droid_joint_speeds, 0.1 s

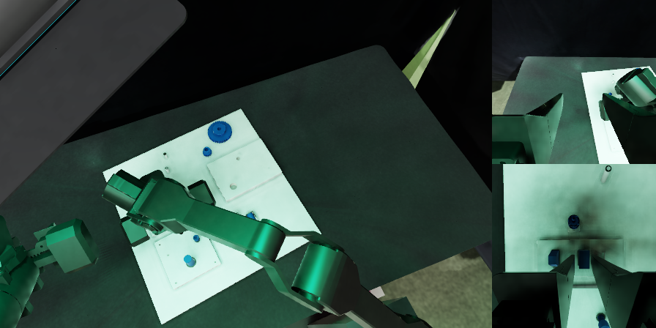R joints 42 136 113 -51 11 34, 410 78 31, 33 4 -94, 11 -99 0, 20. L joints -1 71 74 -45 -1 -1, 353 243 282, 75 -1 -66, 0 -100 1, 50. Camera 131 -8 757, 41 -14 -90, -36 -93 -2

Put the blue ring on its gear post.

[0.00, -0.03, 0.15, -0.18, 0.00, 0.00, 0.75, 0.00, 0.00, 0.00, 0.00, 0.00, 0.00, 0.42]
